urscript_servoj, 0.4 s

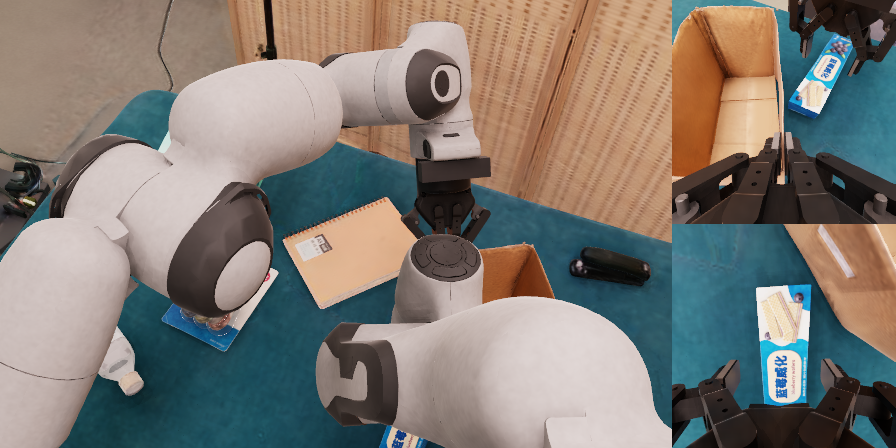R joints 22 6 5 -147 0 152 -20, 399 -50 93, -2 0 -100, 2 -100 0, 72. L joints -11 50 -5 -67 -25 86 94, 582 -27 152, -57 -35 -74, -52 86 0, 3. Camera -1 -119 1001, 55 25 -80, 42 -91 0
servoj([0.3804, 0.0984, 0.0797, -2.5683, -0.0028, 2.6524, -0.3423]) # right
rq_move(39) # right
servoj([-0.1903, 0.8731, -0.0905, -1.1663, -0.4427, 1.5015, 1.6373]) # left
rq_move(246) # left

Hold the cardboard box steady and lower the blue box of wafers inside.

servoj([0.3845, 0.1443, 0.0685, -2.5634, -0.0367, 2.7063, -0.3160]) # right
rq_move(40) # right
servoj([-0.1903, 0.8759, -0.0905, -1.1622, -0.4424, 1.4993, 1.6373]) # left
rq_move(255) # left
